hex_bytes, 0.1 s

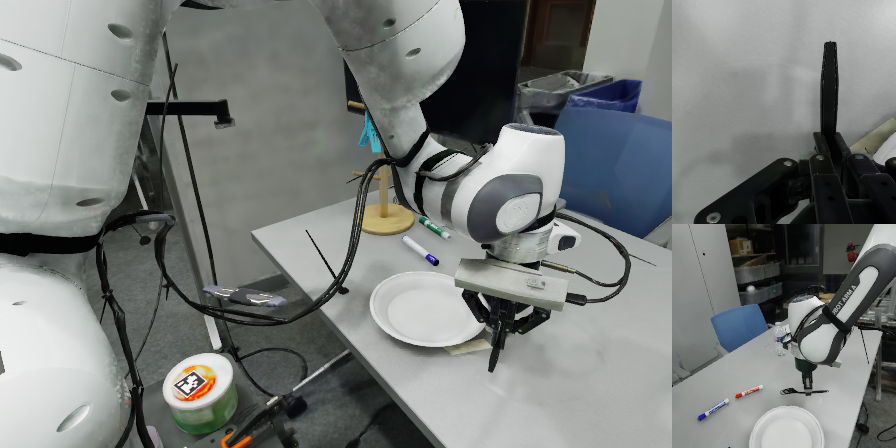R 233 520 521, -2 100 -4, -88 0 48, 9. Camera 582, -3 49 87, 100 6 0

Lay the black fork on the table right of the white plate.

80C7EE8468047F9863FFF
